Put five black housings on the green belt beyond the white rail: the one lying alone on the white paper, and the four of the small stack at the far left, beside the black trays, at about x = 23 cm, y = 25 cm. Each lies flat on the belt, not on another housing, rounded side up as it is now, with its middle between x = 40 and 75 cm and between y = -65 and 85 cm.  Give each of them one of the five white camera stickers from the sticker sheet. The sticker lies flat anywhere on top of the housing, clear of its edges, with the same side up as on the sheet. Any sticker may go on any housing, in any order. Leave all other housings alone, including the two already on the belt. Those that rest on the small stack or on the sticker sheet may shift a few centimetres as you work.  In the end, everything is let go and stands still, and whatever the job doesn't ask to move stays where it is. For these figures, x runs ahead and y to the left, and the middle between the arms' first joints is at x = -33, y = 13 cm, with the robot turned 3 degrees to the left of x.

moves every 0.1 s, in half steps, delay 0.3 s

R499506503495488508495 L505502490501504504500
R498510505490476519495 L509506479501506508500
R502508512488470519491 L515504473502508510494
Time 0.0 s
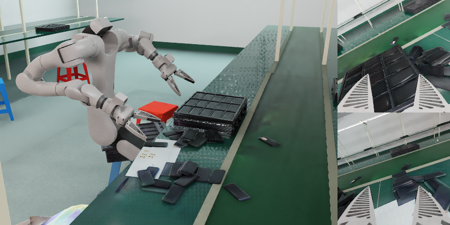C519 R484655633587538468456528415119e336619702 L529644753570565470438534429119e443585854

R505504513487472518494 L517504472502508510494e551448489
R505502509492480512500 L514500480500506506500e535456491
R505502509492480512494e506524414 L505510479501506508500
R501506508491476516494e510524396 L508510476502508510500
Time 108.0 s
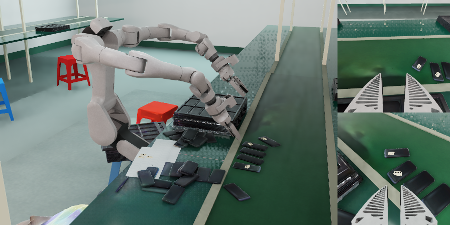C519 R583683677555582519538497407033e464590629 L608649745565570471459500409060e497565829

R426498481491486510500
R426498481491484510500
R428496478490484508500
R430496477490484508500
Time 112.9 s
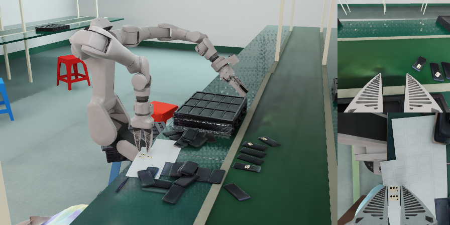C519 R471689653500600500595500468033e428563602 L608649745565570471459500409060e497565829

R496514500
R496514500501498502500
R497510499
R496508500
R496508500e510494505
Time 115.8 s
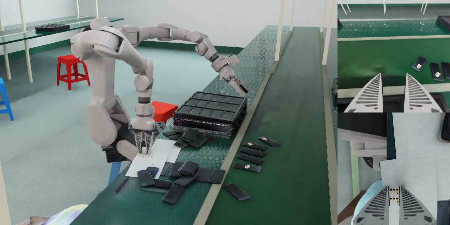C519 R470693653496599490595501470026e441563608 L608649745565570471459500409060e497565829

R506484500492500501500
R502476499e518452525
R504482499e509454518
R513488501
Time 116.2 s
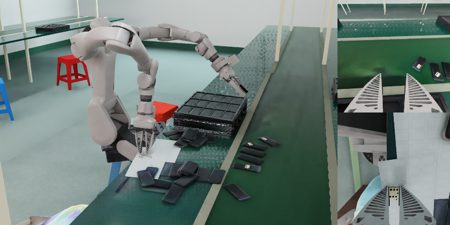C519 R470691653493598483595501470026e450559614 L608649745565570471459500409060e497565829

R503496503
hold
hold
hold
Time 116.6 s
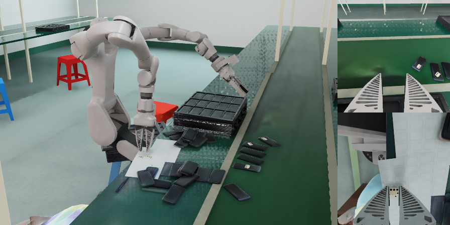C519 R471689652494598481595500470026e451555616 L608649745565570471459500409060e497565829

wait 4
R529492502505506496500
R557486504508512493500
R581480504508514488500
R579480505510516486500
R578482503510516486500
R577484501508516488500e492492497
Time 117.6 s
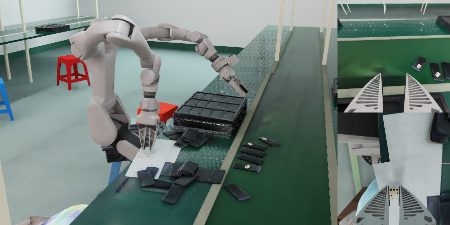C519 R477687654495599486593500465026e450554615 L608649745565570471459500409060e497565829

R577484501508516488500e497496499
R575486502508516488500
R572488505511516489500
R570492505511516489500
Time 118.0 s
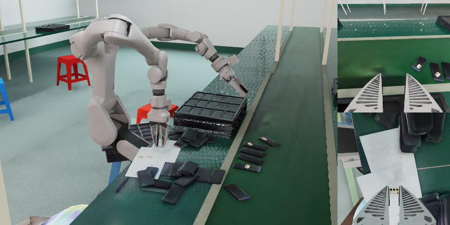C519 R492684655502600492589495454026e448553614 L608649745565570471459500409060e497565829

R570496505511516489500
R569498506509516490500
R568498504509516490500
R570500504509516490500e507536497
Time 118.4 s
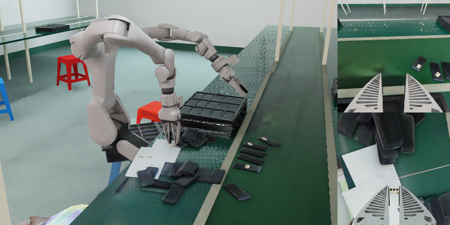C519 R507681656510600499582491444026e448554614 L608649745565570471459500409060e497565829

R572502503509516490500e509540496
R563510498510518492500
R564510499510518492500
R570508504509516490500
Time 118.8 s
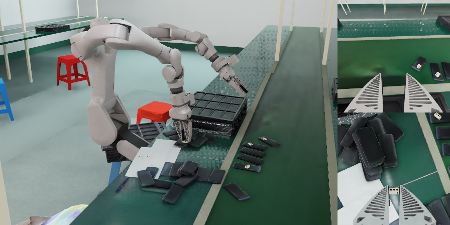C519 R522679658518598504575489435026e450558614 L608649745565570471459500409060e497565829

R570508504509516490500
R570508504509516490500
R570508504509516490500
R568508504509516490500e516544509
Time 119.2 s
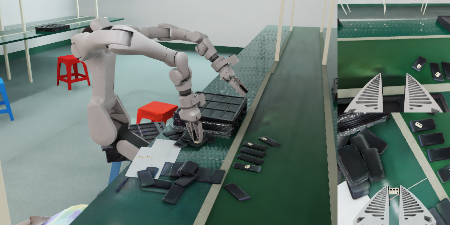C519 R536679658525596509566490426026e452564615 L608649745565570471459500409060e497565829

R568510504509516490500e517546511
R561520498508516493500
R565518503510516492500
R569514506509516490500
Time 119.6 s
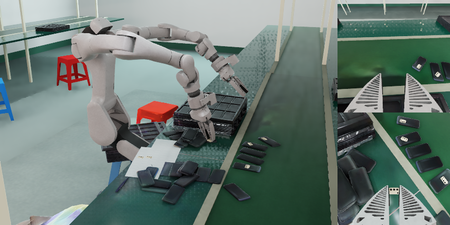C519 R553679660535593513555490417026e456571617 L608649745565570471459500409060e497565829

R568518504509516490500
R568520504509516490500
R566522505510516492500
R566524505510516492500e518556532
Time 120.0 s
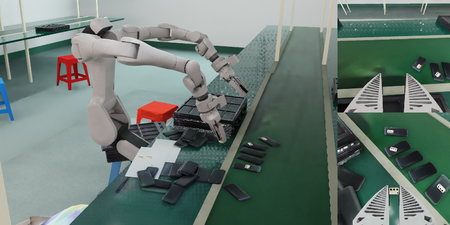C519 R566680660542590514546493412026e459577620 L608649745565570471459500409060e497565829

R564524506510516492500e517558534
R551534498506514493500
R534526500502510495500
R530518501502508495500
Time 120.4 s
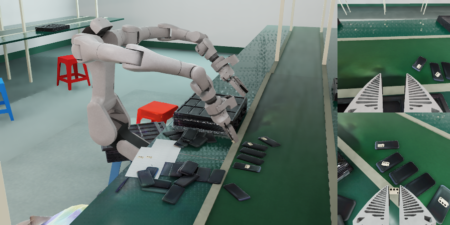C519 R583682662551585516534498406026e463585627 L608649745565570471459500409060e497565829

R530514501505508496500
R527514503505506496500
R519514506504504499500
R514512503
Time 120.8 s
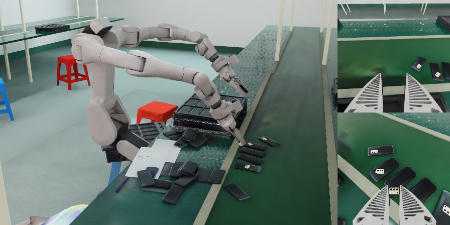C519 R589684662555582515528499404026e466591631 L608649745565570471459500409060e497565829

R512510504
R509510501
R501512497
R500512496
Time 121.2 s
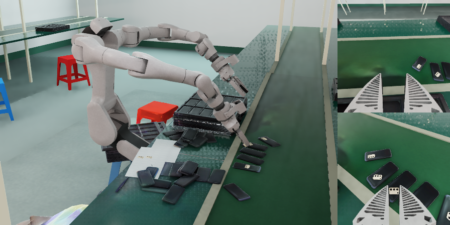C519 R595685663557581516525501403026e468593636 L608649745565570471459500409060e497565829

R502514495
R503514497
R503514497
R499514496
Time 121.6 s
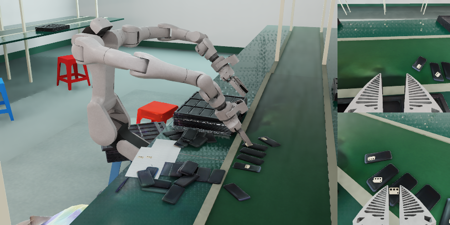C519 R597685663557580516525501403026e469594639 L608649745565570471459500409060e497565829

R496512495
R493512494
R493512494
R493512494
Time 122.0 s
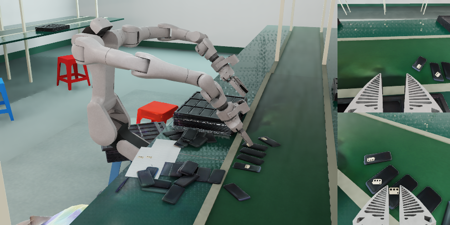C519 R598685663557581516525501403026e470595641 L608649745565570471459500409060e497565829

R493512494
R494508496
R497504497
hold
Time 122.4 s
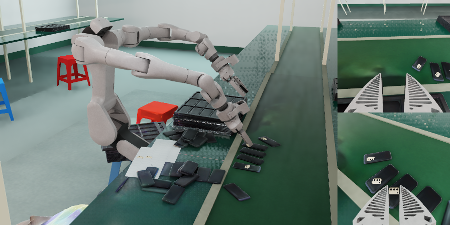C519 R598686663557581516526501403026e470595641 L608649745565570471459500409060e497565829

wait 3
R498508501
R496516501
R498516501
R500512500
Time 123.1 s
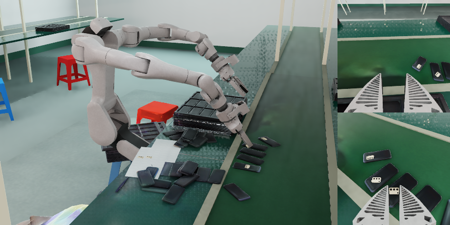C519 R597687663556581515526501403026e470595641 L608649745565570471459500409060e497565829

R502508499
R503506501
R503502503499500498514
R503498503499500498509
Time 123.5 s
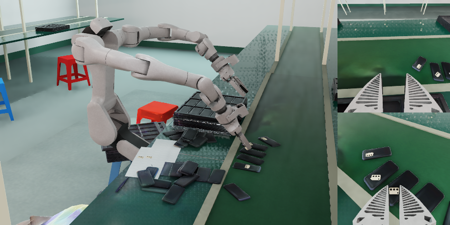C519 R596690662556581515526500403026e470597642 L608649745565570471459500409060e497565829

hold
hold
R503498501
hold
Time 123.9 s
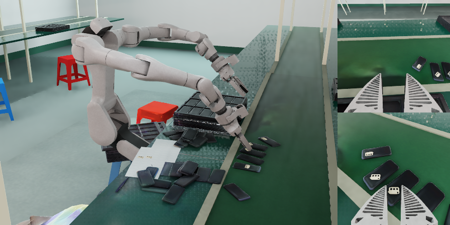C519 R596691663556581515526500403035e470597642 L608649745565570471459500409060e497565829

R503494501
R503492501
R505494502502500499495
R508496503502500499495
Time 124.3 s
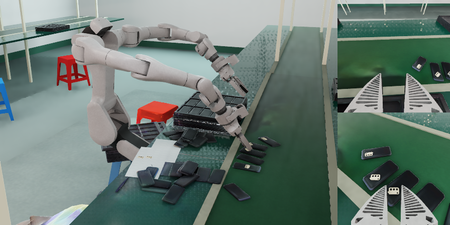C519 R596690663557581515526500403035e470597642 L608649745565570471459500409060e497565829

R508500503500500500494
R504504505500500500494
R499508503500500500494
R498510501500500500494
R500508500500500500494
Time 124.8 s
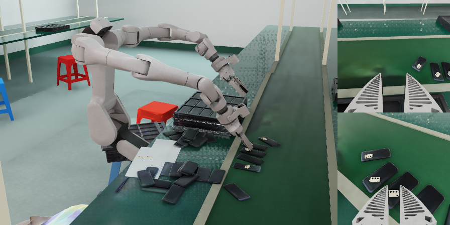C519 R598690663557581515525500403025e470597643 L608649745565570471459500409060e497565829

R499506498500500500494
R500504500500500500494
R500504500500500500494
R500494500500498500506
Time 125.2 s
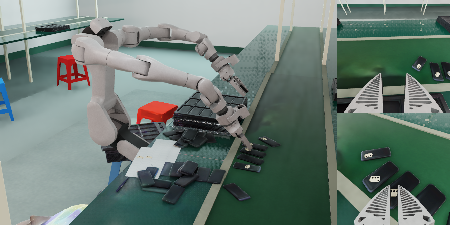C519 R598691663557581515525500403017e470598644 L608649745565570471459500409060e497565829

R498486501500498500509
R486470497498500501520
R475460490498502501516
R485466493502500499509
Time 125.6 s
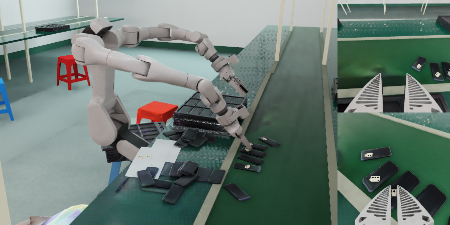C519 R597691663557581516526500403018e470597642 L608649745565570471459500409060e497565829

R495482493
R500492500
R503494503
R503494503
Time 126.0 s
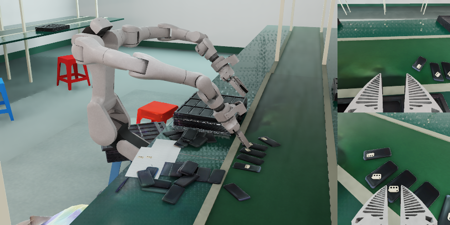C519 R594686662557581515526499403033e468594636 L608649745565570471459500409060e497565829

R503494503
R503494501
R501496502
hold
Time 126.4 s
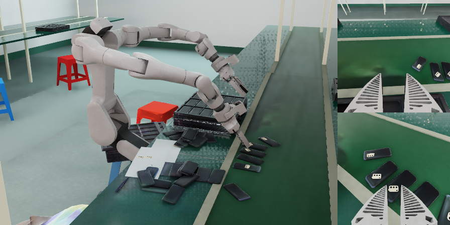C519 R594686662557581515526500403033e468594636 L608649745565570471459500409060e497565829

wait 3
R473494497497494503500
R444490493494486507500
R431490481491484510500
R430488477488484509500
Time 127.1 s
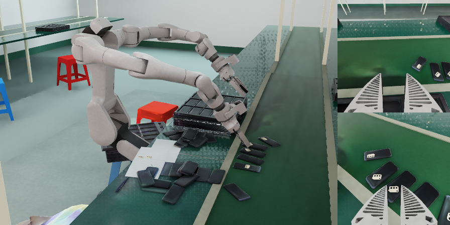C519 R593685663556581516527500404033e467593635 L608649745565570471459500409060e497565829

R431488481488482509500
R430488479488482509500
R430488479490482508500e471480462
R430490479490482508500e470484464
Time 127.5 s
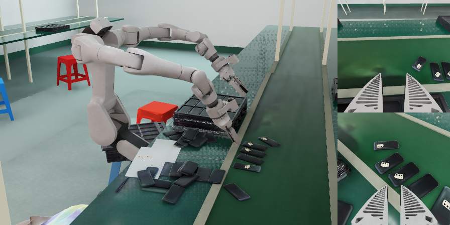C519 R580683662550585518537498407033e463587626 L608649745565570471459500409060e497565829

R426496481491484510500
R427496483490484508500
R429496482490482508500
R429496482490482508500
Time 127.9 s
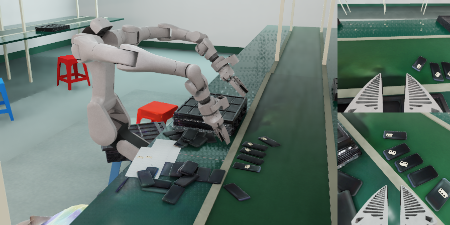C519 R566681660542589519549495413033e457582619 L608649745565570471459500409060e497565829

R429496482490484508500
R429498482490484508500
R429498482490482508500
R430498484490482508500e471494481
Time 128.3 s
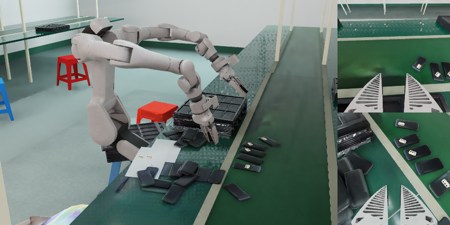C519 R552680658535592518560493420033e452577614 L608649745565570471459500409060e497565829

R430498484490482508500e472498483
R426504485491484510500
R425506483491484510500
R431502481490482508500
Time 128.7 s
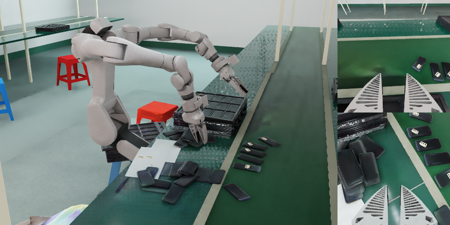C519 R536679656526595516571492430033e445573609 L608649745565570471459500409060e497565829

R432502483490482508500
R432502485490482508500
R430504484490482508500
R430506484490482508500
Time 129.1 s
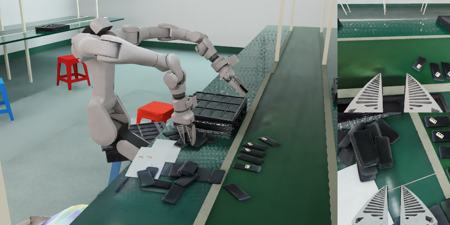C519 R523680654519597514578494438033e441571607 L608649745565570471459500409060e497565829

R432510485490484508500e475498490
R434512484490484508500e477502490
R430516486490482508500
R429520486490482508500
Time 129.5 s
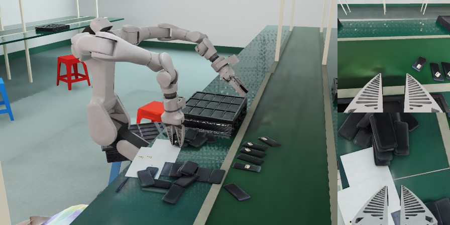C519 R507682652511599509587495450033e436568604 L608649745565570471459500409060e497565829

R436518488492484507500
R442516488492484507500
R460510490493488505500
R469508492495492504500
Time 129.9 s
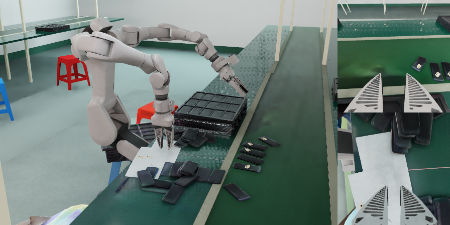C519 R494685650505600505592498460033e432568603 L608649745565570471459500409060e497565829

R470510490495492504500
R472510489494492502500
R480506493496494501500
R486504492
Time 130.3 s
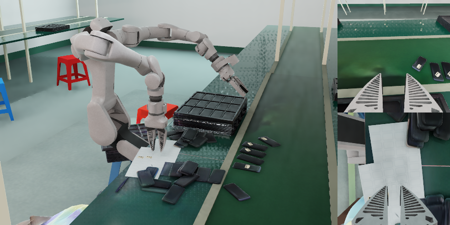C519 R486687649501600502595500467033e430567603 L608649745565570471459500409060e497565829

R488504492
R489506493
R495504493
R496504491
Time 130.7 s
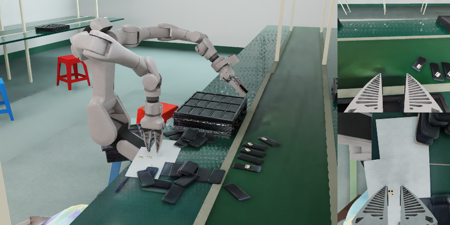C519 R482688648499600501596501470033e429567602 L608649745565570471459500409060e497565829

R495504491
R493504492e496490500
R493504492e496490500
hold
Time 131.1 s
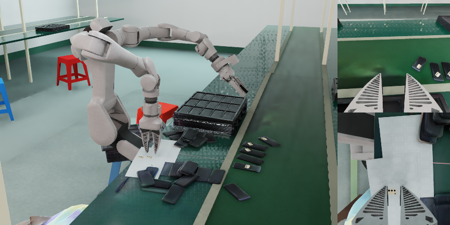C519 R480689648499600501596501470033e428567602 L608649745565570471459500409060e497565829

hold
R497502499
R497504499
hold
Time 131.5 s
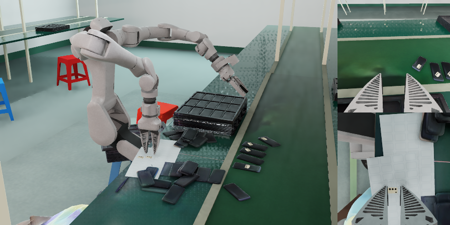C519 R479689647499600500596500471033e427566602 L608649745565570471459500409060e497565829

hold
R497508499
R496512500
R494514500
R496512500
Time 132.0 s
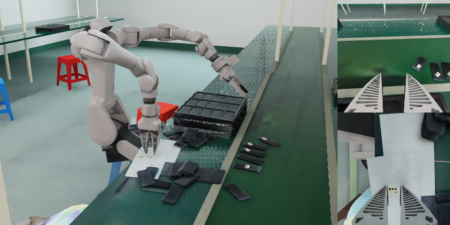C519 R479689647500600500596500471033e427566602 L608649745565570471459500409060e497565829

R497510499
R500510500
R502510499
R501508497
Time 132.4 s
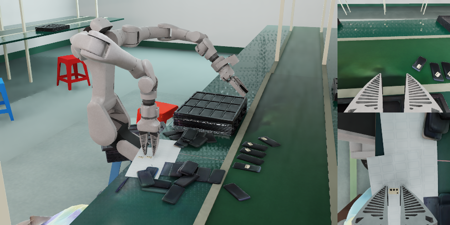C519 R478691647499600500596501470033e427567601 L608649745565570471459500409060e497565829

R502504499
R504504499
R503504497
R503504497499500498495
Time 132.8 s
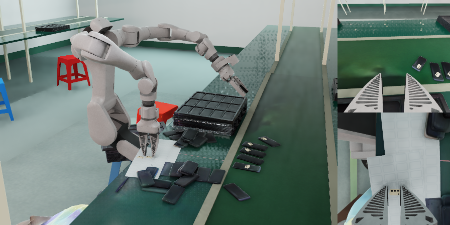C519 R477693648499600500596501470033e427568601 L608649745565570471459500409060e497565829

R506502498499500498495
R501502497500500500494e505492502
R499502498500498500494e505492502
R502500499500500500495
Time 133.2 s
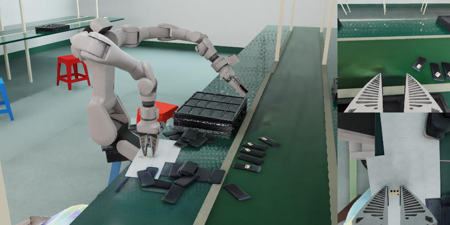C519 R477693647500600500595500470028e427568601 L608649745565570471459500409060e497565829

R499500498500500500494
R499500498500500500495
R499500498498500501495
R500500500498500501507
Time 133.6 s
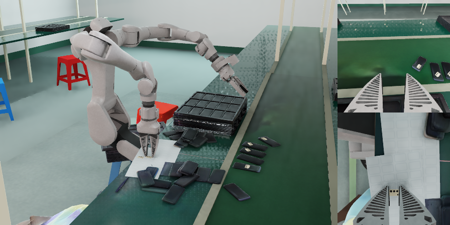C519 R478693647500600500596500471026e427567602 L608649745565570471459500409060e497565829

hold
hold
hold
R500500500496500501500
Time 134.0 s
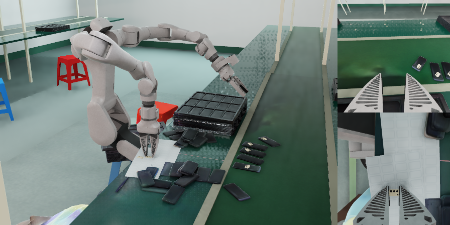C519 R478693647500600500596500471026e428567602 L608649745565570471459500409060e497565829

R502498499491500504500
R502498499487500505500
R500500500485500506500
R497502499485498506500
R496502500485498506500e560486533
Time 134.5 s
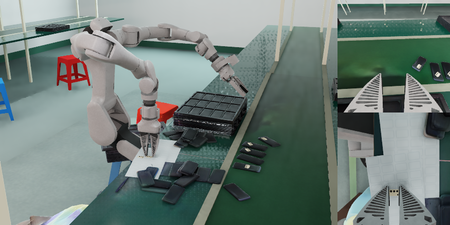C519 R478693647498600496595500470026e432567603 L608649745565570471459500409060e497565829

R496498501487498505500e555474533
R504490499488498502500
R504480499492498501500
R504474499e515458518
